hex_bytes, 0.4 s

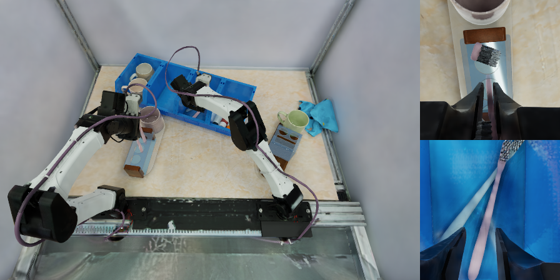R -31 828 653, 25 71 66, 93 2 -37, 35. L -263 733 438, 16 82 55, 97 -4 -22, 10. Camera 874, 2 87 49, 100 -2 0

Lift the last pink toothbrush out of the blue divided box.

7E88008138017F97FA92E80A8047FE7FD80F801FFF
